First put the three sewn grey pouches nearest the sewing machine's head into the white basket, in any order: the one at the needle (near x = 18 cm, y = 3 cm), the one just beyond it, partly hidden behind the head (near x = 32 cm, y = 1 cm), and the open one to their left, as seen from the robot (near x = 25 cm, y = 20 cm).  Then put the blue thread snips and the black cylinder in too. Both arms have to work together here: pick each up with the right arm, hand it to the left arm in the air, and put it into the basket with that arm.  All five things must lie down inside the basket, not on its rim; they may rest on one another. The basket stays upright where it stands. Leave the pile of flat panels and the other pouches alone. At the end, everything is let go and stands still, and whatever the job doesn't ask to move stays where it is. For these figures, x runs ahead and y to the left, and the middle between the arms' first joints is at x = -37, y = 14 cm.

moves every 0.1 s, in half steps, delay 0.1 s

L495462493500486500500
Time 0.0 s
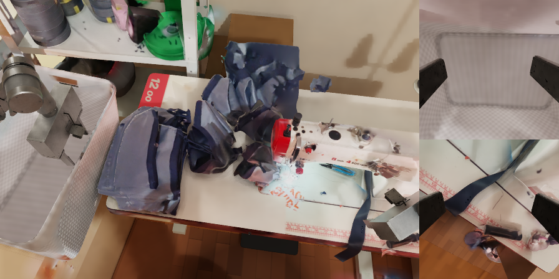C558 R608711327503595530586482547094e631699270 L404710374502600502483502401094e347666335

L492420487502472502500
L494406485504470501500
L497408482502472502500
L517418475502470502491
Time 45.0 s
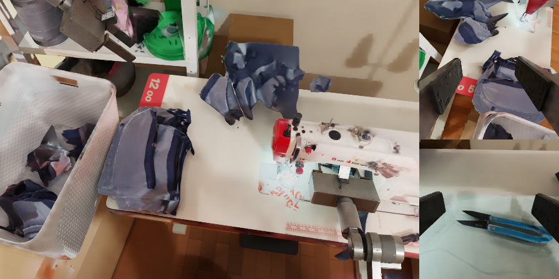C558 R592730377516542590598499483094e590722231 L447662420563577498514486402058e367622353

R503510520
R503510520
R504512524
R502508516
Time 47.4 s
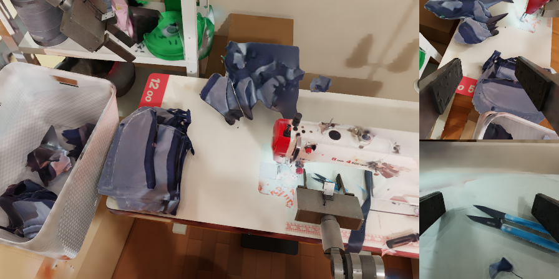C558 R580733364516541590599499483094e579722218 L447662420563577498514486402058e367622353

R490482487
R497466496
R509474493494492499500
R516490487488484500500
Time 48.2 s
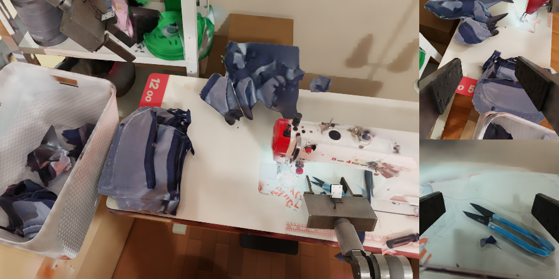C558 R582729359505551586600498496094e594722221 L447662420563577498514486402058e367622353

R513496492492490501500
R513496492492492501500
R513498492492492499500
R511498494494492499500
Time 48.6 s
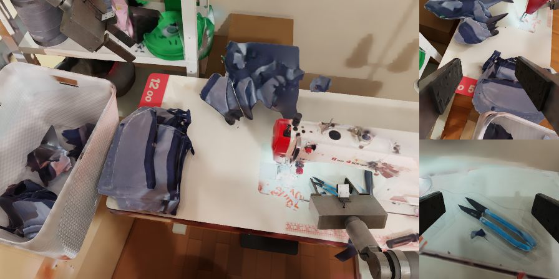C558 R584729357499556583600499502094e601721224 L447662420563577498514486402058e367622353

R509498495496494499500
R507498495496496501500e507498507
R505498495496496501500e505498509
R505498495496496501500
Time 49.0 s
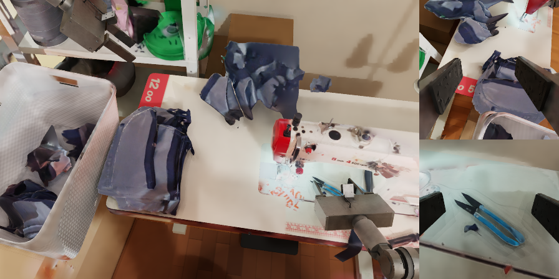C558 R586728356496559581600499506094e605721226 L447662420563577498514486402058e367622353

R506498497496496501500
R506498497496496501500
R506498497496496499500
R506500497
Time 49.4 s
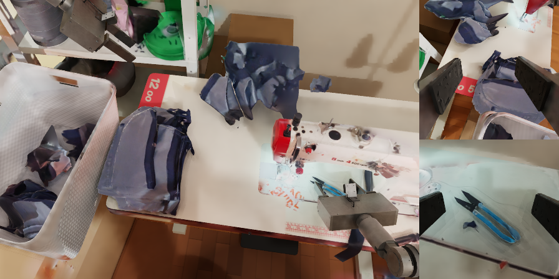C558 R587728355494562579600499509094e608720227 L447662420563577498514486402058e367622353

R504498497498496500500
R504498497
R506498497498498500500
R504500497496496499500
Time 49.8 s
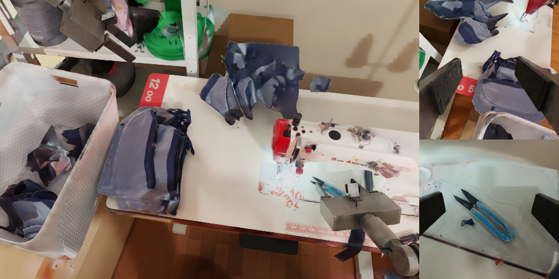C558 R588728355492562578599499511094e610719228 L447662420563577498514486402058e367622353

R504500497
R504498497498498500500e501500506
R504498497496496501500
R504498497
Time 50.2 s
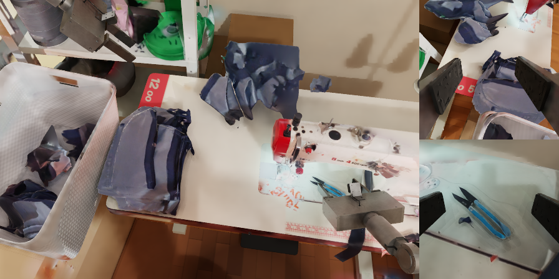C558 R588727354490564576599499514094e611719230 L447662420563577498514486402058e367622353

R504498497498498500500
hold
hold
hold
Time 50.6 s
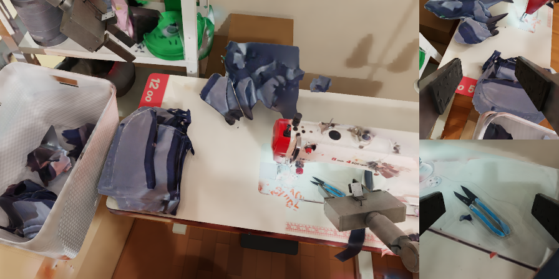C558 R589727354489565575599499515094e613718230 L447662420563577498514486402058e367622353

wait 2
R504506499500494500500
R506512497502492500500
R508514497502492500500
R503512495502492500500
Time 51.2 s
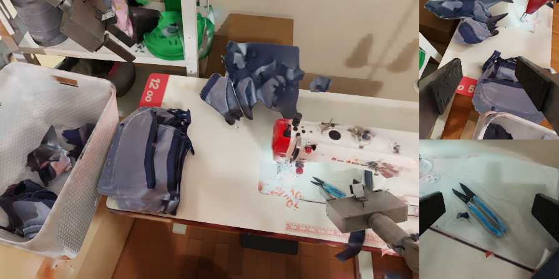C558 R590729353486564575598499520094e615718228 L447662420563577498514486402058e367622353

R506510497502494500500
R504508497500496500500
R504508497500496500500
R502508498502494500500
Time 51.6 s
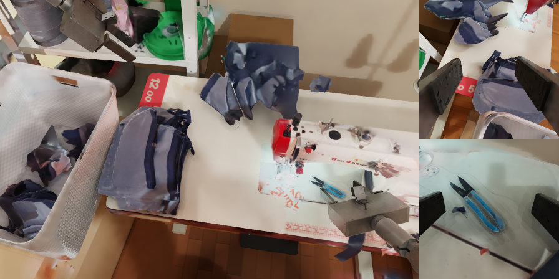C558 R591730353483564575597498523094e618717226 L447662420563577498514486402058e367622353

R504506497502494500500
R504506497
R502506498500496500500
R502506498
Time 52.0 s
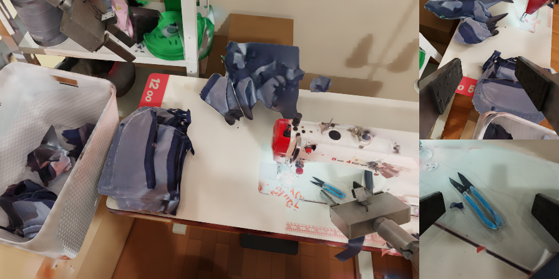C558 R591732352480563575596498527094e620716224 L447662420563577498514486402058e367622353

R502504500502496500500
R502504500
R502504498
R502504498500496500500
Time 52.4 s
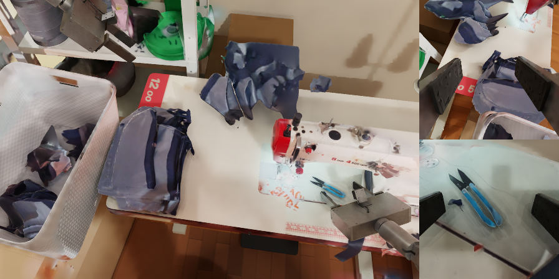C558 R591733352479563575596498529094e622716223 L447662420563577498514486402058e367622353

R502504500
R502504500
R500504498500496500500
R502504498
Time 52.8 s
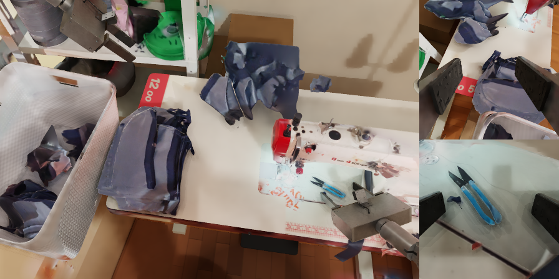C558 R591733352477562575595498532094e623715222 L447662420563577498514486402058e367622353

R504504499502498498500
R502504500502498498500
R502504500
R502502500500498500460
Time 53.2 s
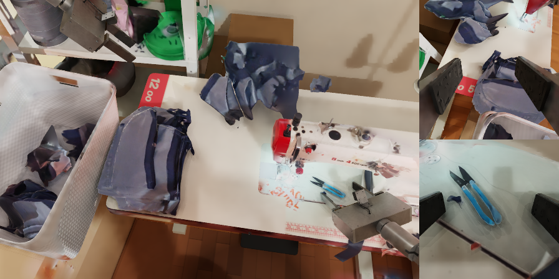C558 R592733352476561575594497533094e624715221 L447662420563577498514486402058e367622353

R500502500500498500460
R500500500500500500460
R502500500500500500460
R502502500500500500460
